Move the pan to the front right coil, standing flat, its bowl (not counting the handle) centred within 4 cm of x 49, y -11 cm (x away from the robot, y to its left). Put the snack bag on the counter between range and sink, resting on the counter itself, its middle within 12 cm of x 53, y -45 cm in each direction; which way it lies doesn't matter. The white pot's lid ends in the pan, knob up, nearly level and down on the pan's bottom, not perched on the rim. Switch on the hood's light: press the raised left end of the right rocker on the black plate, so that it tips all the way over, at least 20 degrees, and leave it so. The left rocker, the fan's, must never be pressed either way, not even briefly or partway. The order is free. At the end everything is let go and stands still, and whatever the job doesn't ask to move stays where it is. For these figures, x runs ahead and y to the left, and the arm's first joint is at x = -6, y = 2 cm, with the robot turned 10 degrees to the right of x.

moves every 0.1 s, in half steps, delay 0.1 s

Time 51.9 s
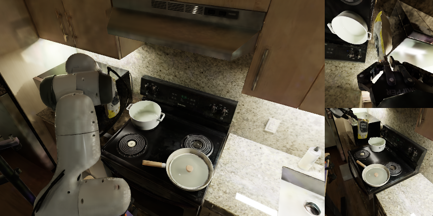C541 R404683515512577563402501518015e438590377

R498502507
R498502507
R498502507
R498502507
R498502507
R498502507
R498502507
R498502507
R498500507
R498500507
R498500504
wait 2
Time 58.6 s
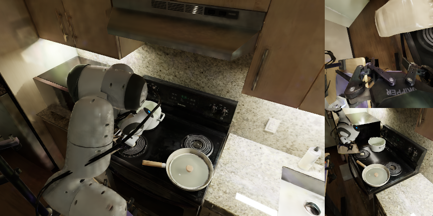C541 R432730416438577486562559552088e467578365

R450498485480570532500
R462498493483570530500
R470498499485572529500
R481500503486572527500
R490502506485572526500
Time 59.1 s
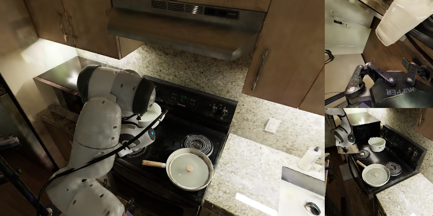C541 R422730415423562511563576513088e473580365

R502504509485572523500
R509504511485574523500e529512497
R518504509489566518500
R521506506490556513500
R523506502494540508500
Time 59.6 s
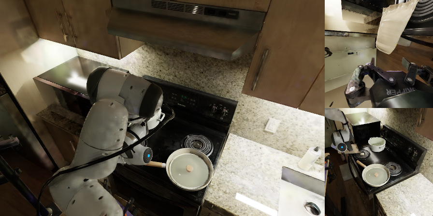C541 R422731417426554541549584478088e478582365

R521504500497530505500
R517502499500518503500
R512500495500510500500
R509500495
R506500495
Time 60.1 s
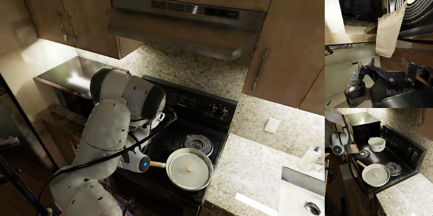C541 R424732418431552551542585468088e480583365

R505500493
R505500493
R505500493
R506498495
R503498497
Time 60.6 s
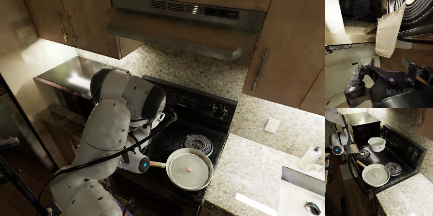C541 R424732418432553551542585468088e480583365

hold
hold
hold
hold
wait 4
R477504501497500500500
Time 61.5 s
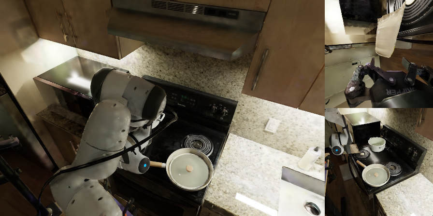C541 R425732417432553551542585468088e480583365

R453510503496502501500
R405522505490502501500
R366536506484502500500
R334550505479502500500
R318562508476502499500
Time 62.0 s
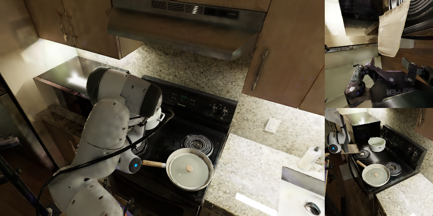C541 R413731419434553553539585464088e476584368

R333572513477502498500
R352582518479502497500
R389594523483502496500
R415604527486502493500
R438616529488502492500
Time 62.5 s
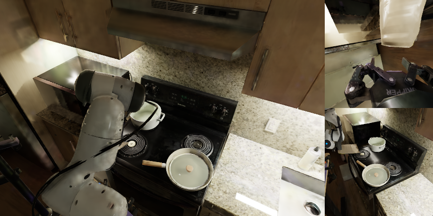C541 R384738421434557549537581456088e462593379

R452626527489502491500
R457630526491502489500
R455632525492500488500
R463622524494500490500
R468612524494498490500
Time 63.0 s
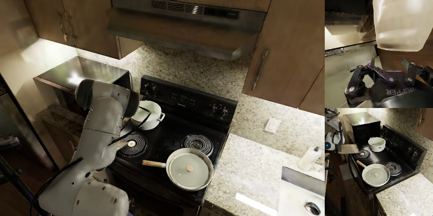C541 R375752426437559550538580453088e456607388

R488588526492498491500e460570524
R508568528494496492500e472550516
R520552530494496492500
R526540528492496494500
R525536526492496496500
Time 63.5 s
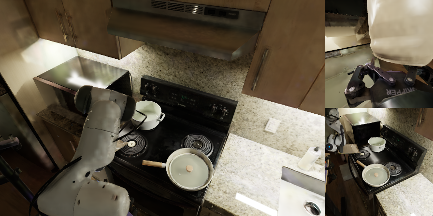C541 R374761433439561551539579453088e452615391

R525534523492494496500
R525534523492494496500
R528534524492496496500
R529534525493496498500
R529534525492496499500
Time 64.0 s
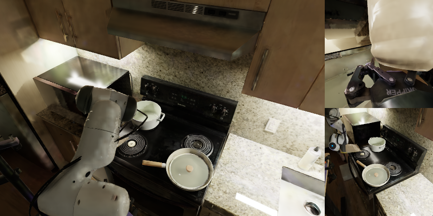C541 R378760440440561551540579453088e454615391

R531536524492496499500
R529536525492496499500
R528538524492496496500
R526538525492496496500
R525536523492496496500
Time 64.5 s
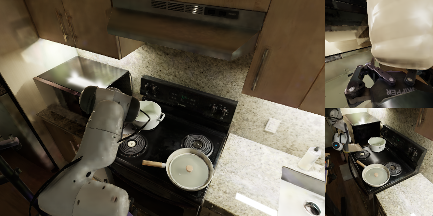C541 R383760446439561551540579453088e456616391

R525536523493496498500
R519536513493496498500
R513538502493498498500
R506538495492498496500
R502538490490496498500
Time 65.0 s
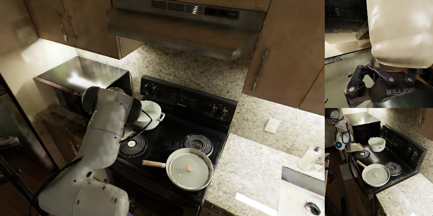C541 R386760450440561551540579453088e458617391

R501536492492496496500
R501536492493496498500
R499532493493498498500
R498526494
R497516497
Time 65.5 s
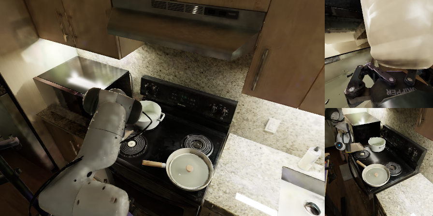C541 R387764449439563549541577451088e458619392

R497506500
hold
hold
R504496499
R504496499
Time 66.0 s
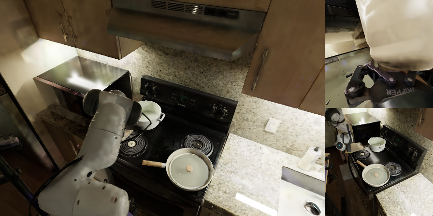C541 R386765449440564548541576450088e457621392

R503496497
R503496497
R502496499
R502496499
R502496499
R502496499
R502496499
R502494499
R500496497
R500496497
R500496497
R499496498
R499498498
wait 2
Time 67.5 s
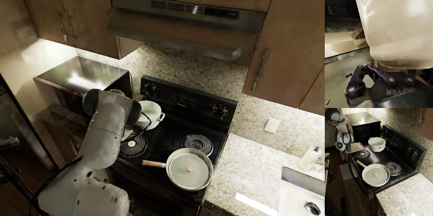C541 R387765449440564548542576450088e457620392

hold
hold
hold
hold
hold
hold
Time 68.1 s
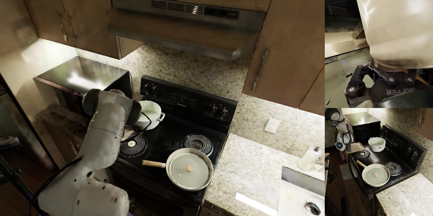C541 R386765449440564548541576450088e457620392

hold
R494494484
R490488469
R490482454501498502500
R492478447
R523472447510494505500
R553470448515492508500
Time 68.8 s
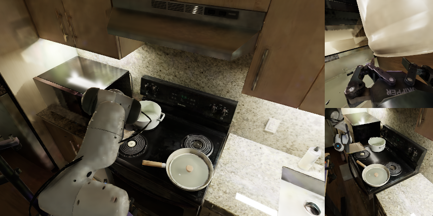C541 R384764443438563547540577450088e458618391

R587468448520488514500
R609468447523484517500
R617466446524484522500
R614464446524484522500
R603466460524484525500
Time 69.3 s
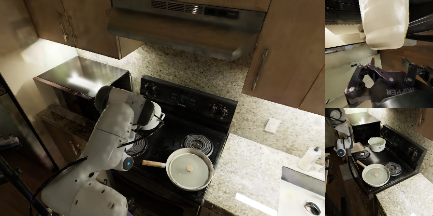C541 R400760433428551547537585463088e471615388

R591466475524482525500
R567474511522482523500
R545486541521482522500
R524498559517484517500
R510510568514486514500
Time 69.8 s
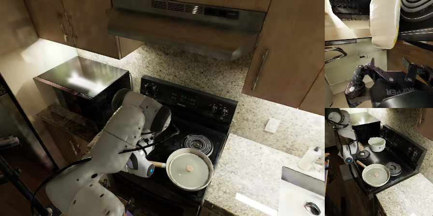C541 R417754429417534544527594478088e485616383

R500518552511492509500
R496522535508496506500
R497522521505498503500
R496520514
R499516514
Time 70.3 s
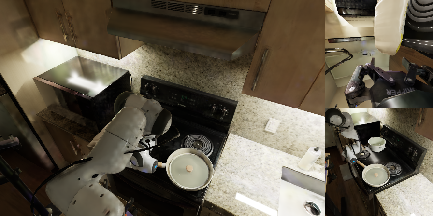C541 R417754435414528542523596483088e486619383

R500514516
R500512513
R499510508
R498506504
hold
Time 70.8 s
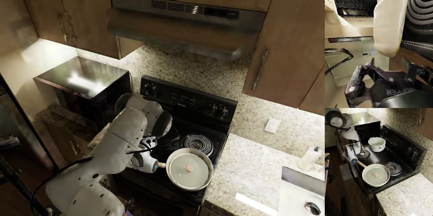C541 R418756437413527542523596484088e486622384

hold
hold
R500496500
R500496500
R500496500
R500496500
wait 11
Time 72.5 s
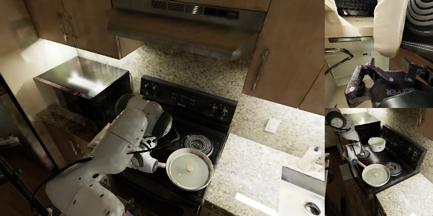C541 R417756437413527542523596485088e486623384

R486508502500500503500
R474516506497500505500
R459522514498500507500
R449530520496500508500
R445536528497500505500
R443540535
R449540538
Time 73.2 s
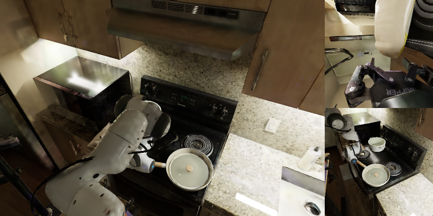C541 R411756438412524540520597486088e485625385

R451540539496504501500
R460538536494506500500
R467536533494506500500
R473536530494506500500
R478534527494506500500
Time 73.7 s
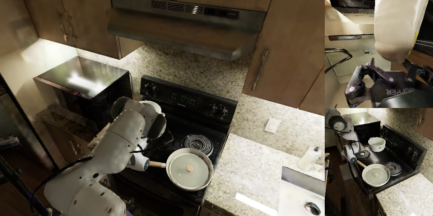C541 R403758441411523539519597487088e481629388

R481532527494506500500
R483532523494506500500
R487530522494506500500
R490528519493506498500
R494528518493506498475
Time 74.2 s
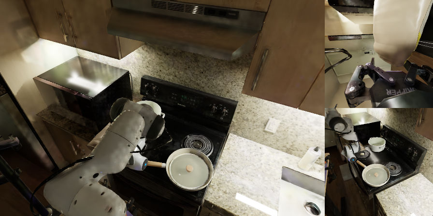C541 R400759443411522539519597487088e480631388

R496526517493506498475
R496524517494506500478
R494524515496506498487
R495522512496504498500
R495518510
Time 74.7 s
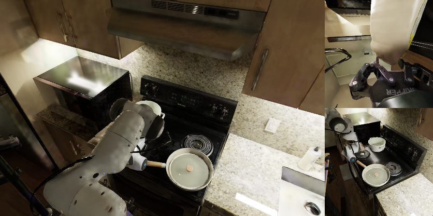C541 R400761444412523540519597485063e479632389

R497510505
R501504504
R504502502
R504500499
R503498497
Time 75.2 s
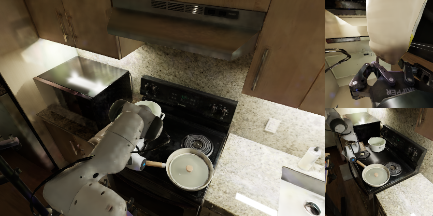C541 R399763445412524541519597484062e478634389

R503498497
R503498497
R503498497
R503498497
R503496497
R503496497
R503498497
R503496497
R500496497
R500496497
R499496496
R499496496
R499496496
R499496496
R499496498
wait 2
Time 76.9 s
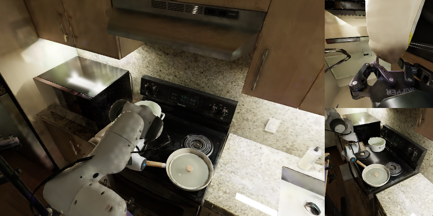C541 R399763445412525541519597483062e478634389

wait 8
R518496487
R536490477
R564482464
R586474453
R604468462502502499500
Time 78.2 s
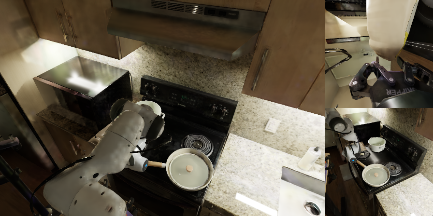C541 R404762443412525541520597483062e480631388

R611464474499506496500
R617464505497510490482
R621464531494512487482
R622466554491514484485
R622472570489514483494
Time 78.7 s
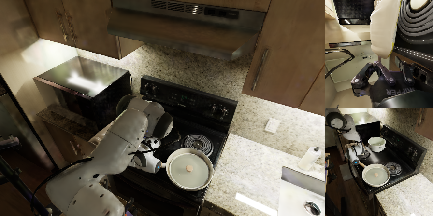C541 R429756444417530548523595481044e488622383

R610484583489514483500
R600496593488512486500
R581512605491510489500
R568524608491506492500
R552536614492502494500
